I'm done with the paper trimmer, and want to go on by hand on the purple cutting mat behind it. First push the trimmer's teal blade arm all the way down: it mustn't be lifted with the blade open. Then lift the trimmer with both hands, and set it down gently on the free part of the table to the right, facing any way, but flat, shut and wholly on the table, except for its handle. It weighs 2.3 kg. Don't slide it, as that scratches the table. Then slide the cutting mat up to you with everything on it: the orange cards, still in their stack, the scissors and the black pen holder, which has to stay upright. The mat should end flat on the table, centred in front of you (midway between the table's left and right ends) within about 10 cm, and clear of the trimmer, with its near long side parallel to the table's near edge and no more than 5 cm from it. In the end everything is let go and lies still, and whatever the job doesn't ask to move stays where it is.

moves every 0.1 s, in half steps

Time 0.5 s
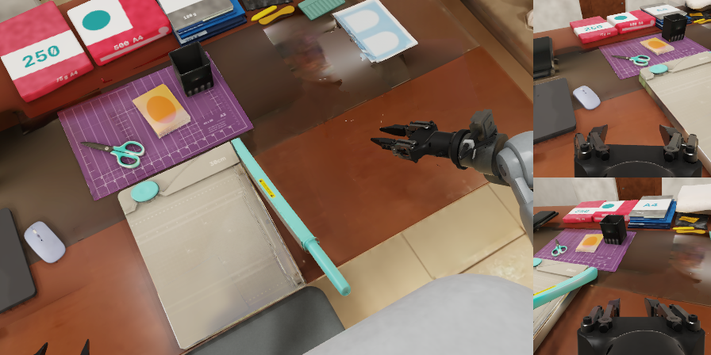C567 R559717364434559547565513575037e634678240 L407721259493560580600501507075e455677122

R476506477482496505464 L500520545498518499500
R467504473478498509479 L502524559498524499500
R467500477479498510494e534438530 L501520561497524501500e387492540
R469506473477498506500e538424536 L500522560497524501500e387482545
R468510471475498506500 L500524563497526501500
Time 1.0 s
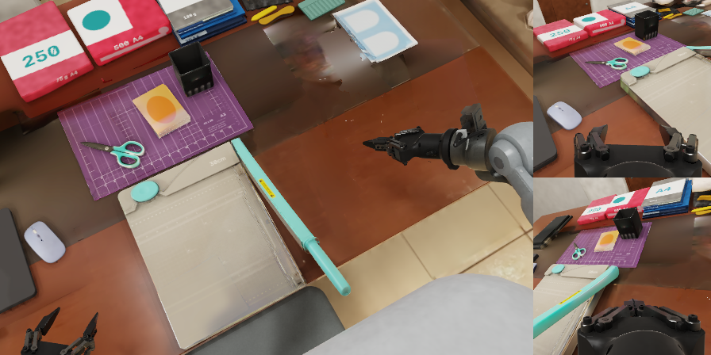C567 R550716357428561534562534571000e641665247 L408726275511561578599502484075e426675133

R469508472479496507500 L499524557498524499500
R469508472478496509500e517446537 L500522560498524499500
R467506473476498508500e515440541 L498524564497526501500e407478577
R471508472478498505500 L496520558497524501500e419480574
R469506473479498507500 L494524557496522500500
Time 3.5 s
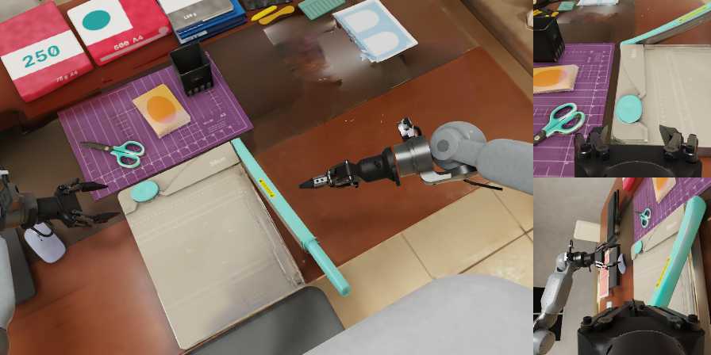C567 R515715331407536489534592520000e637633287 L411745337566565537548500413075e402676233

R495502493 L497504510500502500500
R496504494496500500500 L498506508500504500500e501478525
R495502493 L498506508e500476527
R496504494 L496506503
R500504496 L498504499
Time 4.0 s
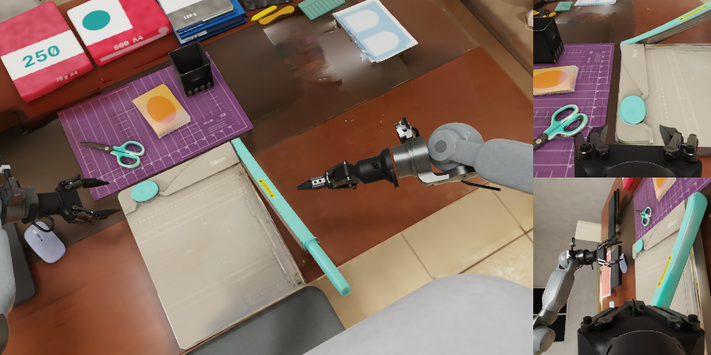C567 R514715331407535488533593518000e637632288 L411746339567565535546500411075e403673237

hold
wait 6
R486504488
R473510478
R460520463
R454526453
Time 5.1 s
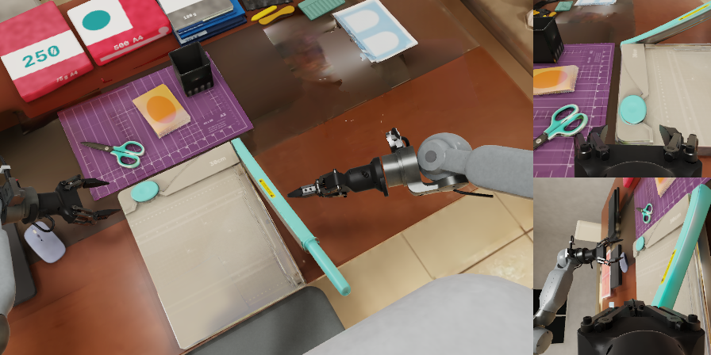C567 R508718326407535489533593518000e635631291 L411746339567565535547500412075e403673237

R467520459
R485528466
R498538472
R508554466500494491500
R516560468502490483500
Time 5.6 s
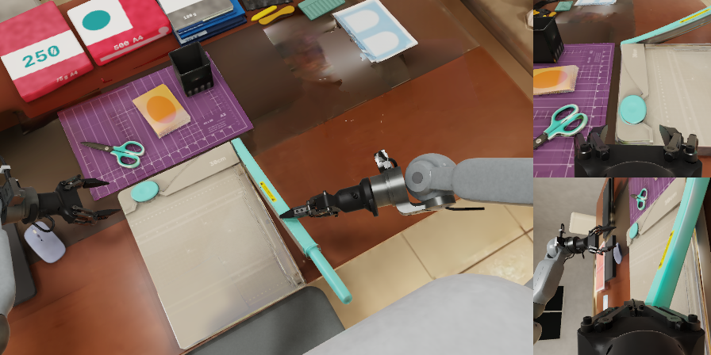C567 R506727318409539487536591519000e631630297 L411746339567565535547500412075e403673237

R518562473506488474500
R520566477508486466500
R516560481508486466500
R512556486509486469500
R510552489507488472500
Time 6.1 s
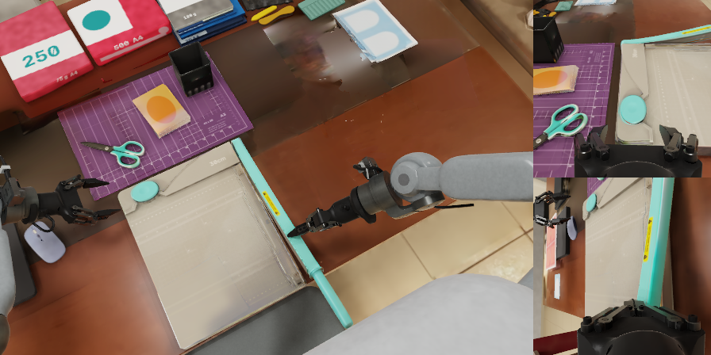C567 R511742313424562481556578529000e627629301 L411746339567565535547500412075e403673237

R509550491505490476500
R508540493504494482500
R507534495502496487500e469490532
R504528495501498494500e472492526
R504524500
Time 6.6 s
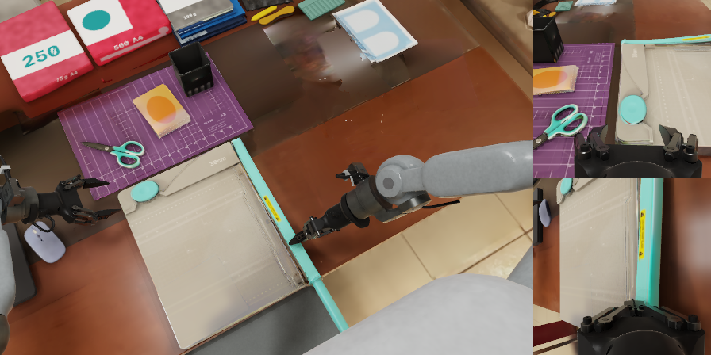C567 R512752311434572479564569534000e620627309 L411746339567565535547500412075e403673237

R504520500
R506522501
R506516501
R506508501501500494500
R504490502506498483540
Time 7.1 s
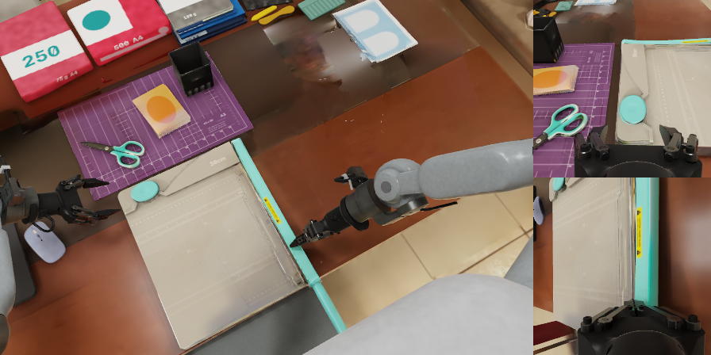C567 R513755310437575479567566534003e617627312 L411746339567565535547500412075e403673237

R501472503511498474540
R499474502513498469540
R501486503513498464540
R498492499513496464537
R496494498515494465526
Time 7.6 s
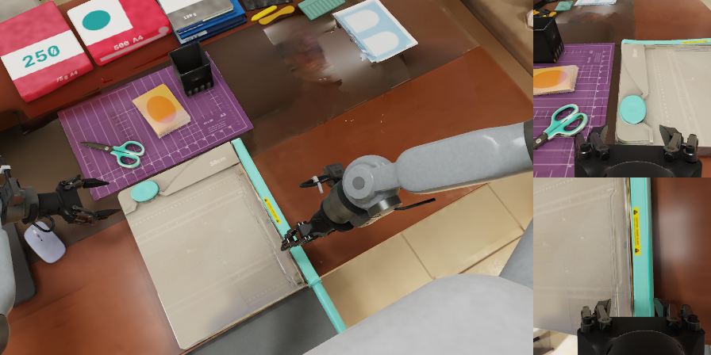C567 R515752310463592488583539540067e609620316 L411746339567565535547500412075e403673237

R488492492515492465512
R487492491513492464500
R487492491512492466500
R487494491512492466500
R488496492511494474500e419512529
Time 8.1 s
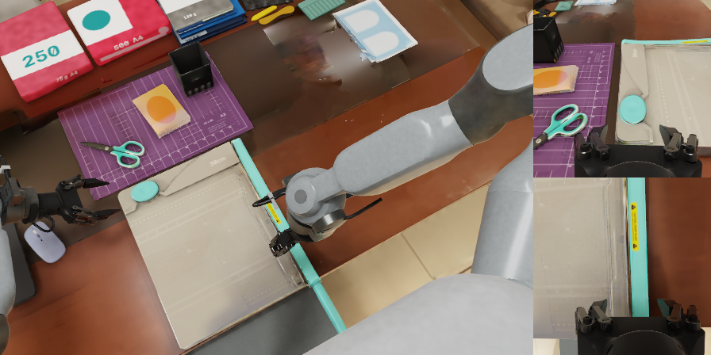C567 R514751308495600498589506545074e585613327 L411746339567565535547500412075e403673237

R487498496509494482500e451528518
R491500496502498492500
R492500498
R496500503
R496500503
R497498505
R497498505
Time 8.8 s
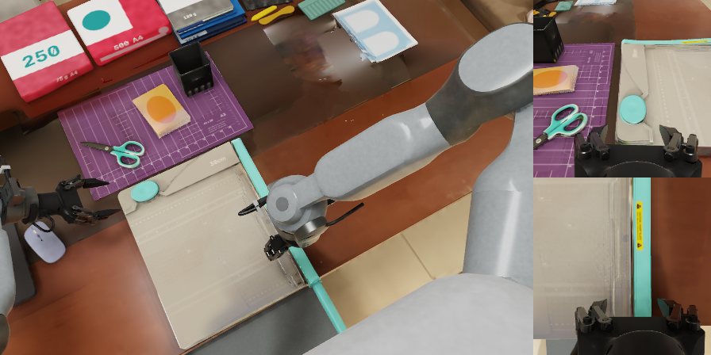C567 R513751307501600499588500547074e579617329 L411746339567565535547500412075e403673238

R498498504
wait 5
R500510500 L504512502
R500520500 L510522503
R501532498e505542504 L518534504
R504536497e509550504 L518538504
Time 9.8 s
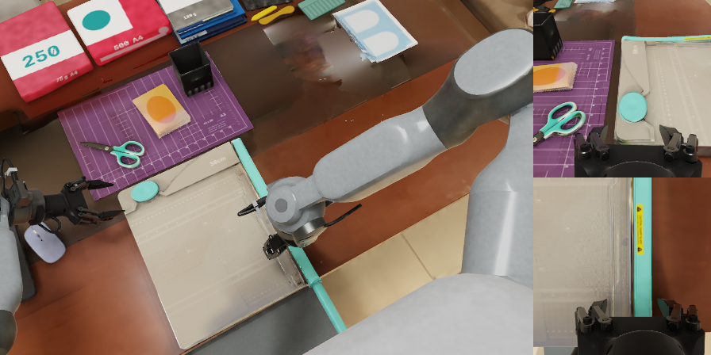C567 R513754309500600501588499547074e579620330 L413751340567565536547500412075e405674239

R504530493 L513530502
R503518495 L508524502
R500512496 L507520504
R499510497e514532498 L510518503
R499508497e520536496 L506514501
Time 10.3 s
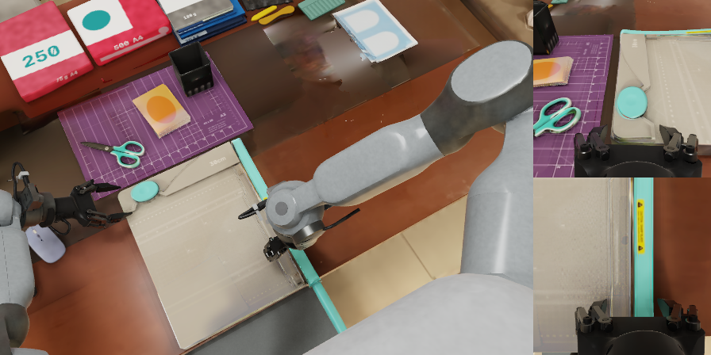C567 R513758309501600500588499547074e581626330 L415756340567565536547500412075e408675242

R501506494 L504510500e502490510
R502508496 L504508502e501490512
R501510498 L498510499
R501510498e510526498 L501508503
R502508496e513528497 L504508502
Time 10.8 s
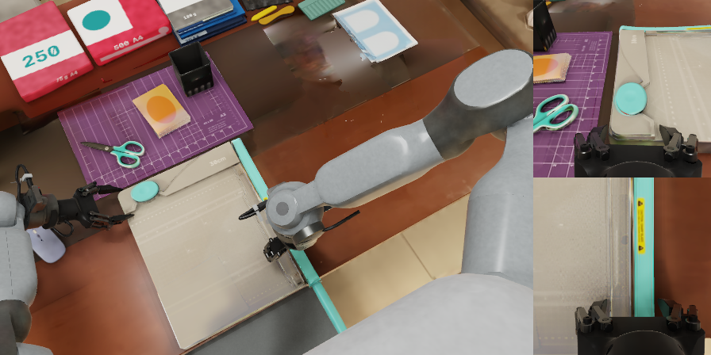C567 R513760309501600500588499547074e583630330 L415759340567565535547500412075e408674244

R501506494 L503506504
R502502496 L503508504
L504508502
Re505512498 L504508502
Re505512498 L504508502
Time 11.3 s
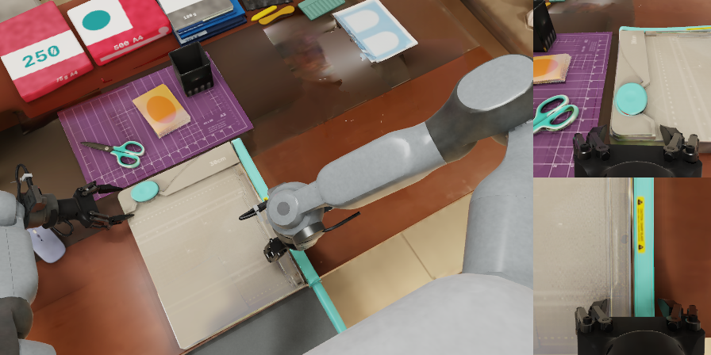C567 R513760308501600500588500547074e585632329 L415759340568565535547500411077e409674245

R500502496 L504508502
L504508502
L504508502
L504508502
L504508502
L504508502
L504508502
L504508502
L504508502
L504508502
R500498500 L502502501
R500496500 L500498500
R500496500500500500460 L500498500499502502460
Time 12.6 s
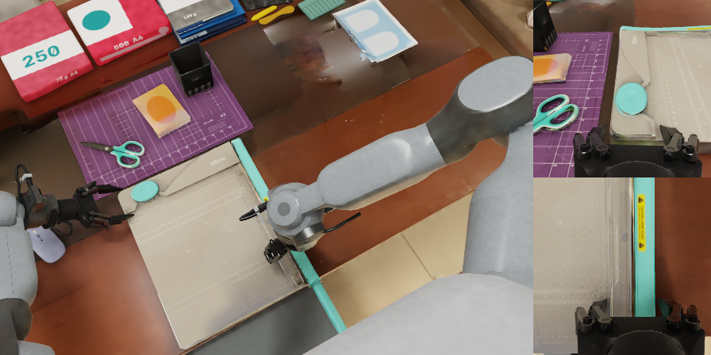C567 R513760308500600500588500547070e585633329 L415758340567565535547500412071e409674244

R499496502500500500460 L500500500499502502460
R501498503501500498460e511516496 L501502503499500502460
R499496502500500500460e514518494 L504502502500500500460
R500492500500500500460 L504498502500500500460
R499490502500500500460 L504496502500500500460
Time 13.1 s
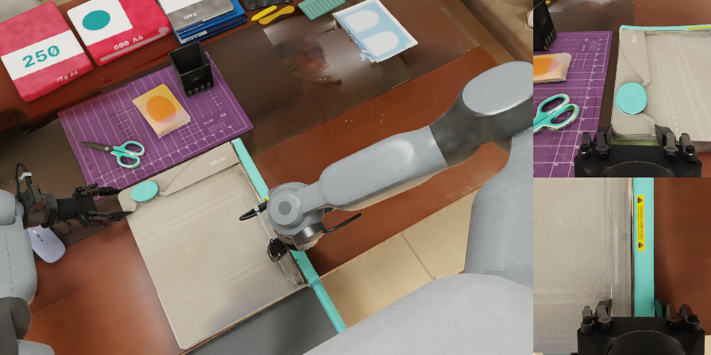C567 R513759308501600500588499547060e587635328 L415758340567566535547499412061e408674244

R499482502 L504486502
R499474502e519500494 L504478502
R497466505e521500493 L500468504
R495464506 L500458509
R504468515 L507460512e476484481
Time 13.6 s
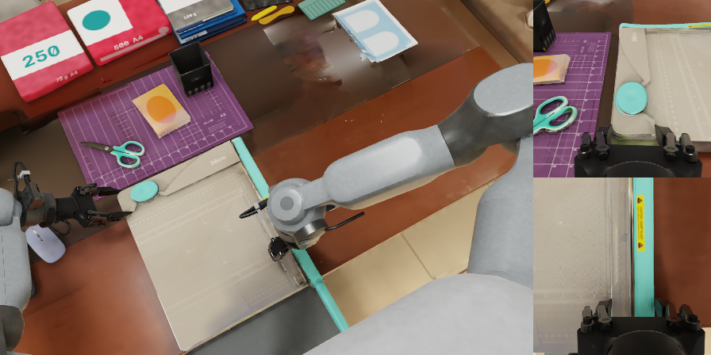C567 R514754307502600499588499547060e591635327 L415755339567566534547498412061e405674240

R514474527502498501490 L514466518504498500490e478486482
R527482540504496502490 L526474524504496502490
R538488550504494502490e556494476 L535478528506494501490
R548492552500494500490e561494472 L544484528505494498490
R549494555499494502490 L545482531505494498490
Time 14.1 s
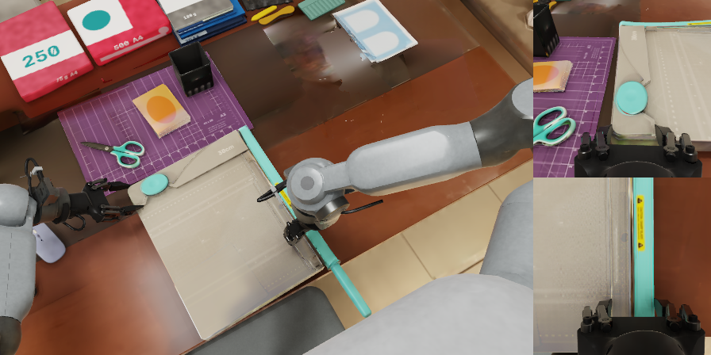C567 R523752317501600499585499553060e601633322 L423754343564567538552498415061e403674236

R540494551501496503490 L537480529505494498490
R542492552502496501490 L540478531505494498490
R544492555502494501490 L541480529504494500490
R541492553502494501490e527476482 L539478530505494498490
R542494552502494501490e521472484 L541478529505494498490
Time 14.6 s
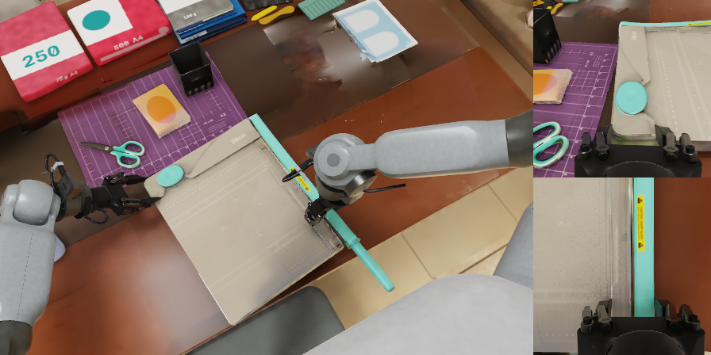C567 R533752327501600499582500557060e610631317 L431754347562567541557498418061e403677234

R546492560503494499490 L545480531505492498490
R542490554503496499490 L542476532507494499490
R541492553502494501490 L541476529505494498490
R540490560502494501490e468408511 L541478529505492498490
R539484561505494498490 L540476533505494498490
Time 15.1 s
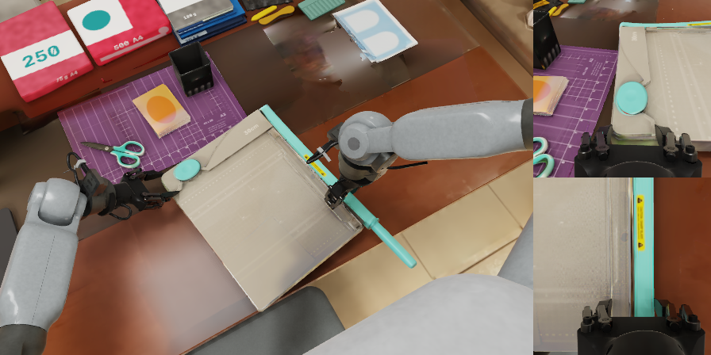C567 R546753339501600498578501563060e610618316 L442754352558567546563498422061e405680233

R521484544505496498490 L523474525505496498490
R515488537503496499490e479462506 L517476520505498498490
R516492535e477460506 L520478519505496498490
R519490538504496500490 L521478521505496498490
R515490534 L517478520
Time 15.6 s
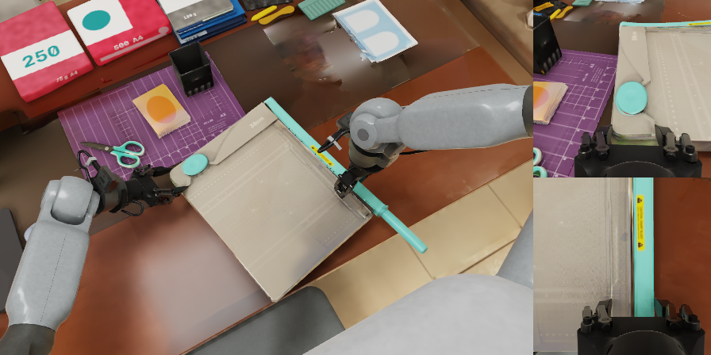C567 R550752345501600499576500565060e606611317 L447754354557567548566499424061e406681233

R511490528e475468506 L514478518
R508492524503498499490e464460509 L513480515
R507488526 L511480514504498500490
R507490526 L511480514e507508499
R506492523e468468506 L511480514
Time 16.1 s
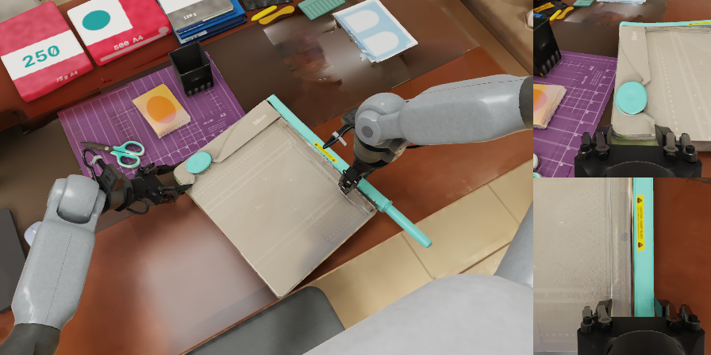C567 R553753347500600499575501566060e603606318 L449754355556567549566499425061e408683233

R506492523e455460509 L511480514
R506488525504498497490 L509480513504498497490
R502488523 L505480513
R499490520e488486501 L503478513
R499490515e489488499 L503478513
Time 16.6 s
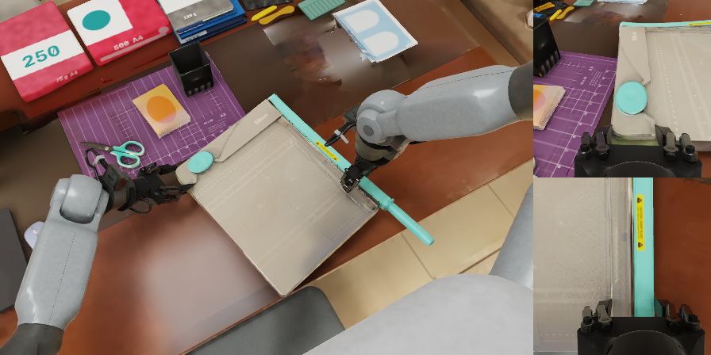C567 R554752348501600499574500567060e597602319 L450754355556567549567499426061e408683233

R499490515 L503478513
R497492514 L503478513
R497492514 L502480510
R498494513 L503484508
R498496508 L504488506
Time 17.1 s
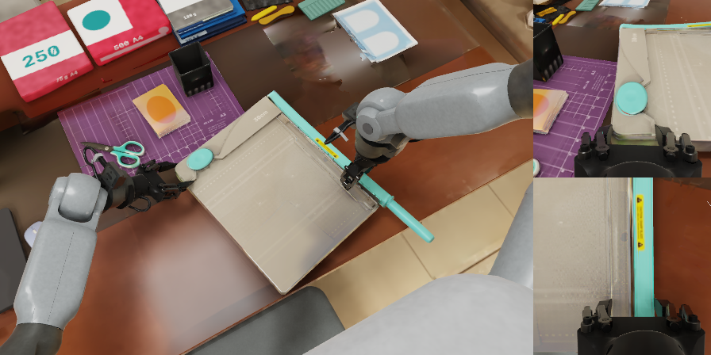C567 R554751350501600500574499567060e596601319 L450752357556566550567500426061e408683233

R498498504 L504494502
L504496502
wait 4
R510500512499498502490 L510500503
R523500522499496502490 L518500509500496500490
R540500537500494500490e479482501 L535502515500494500490
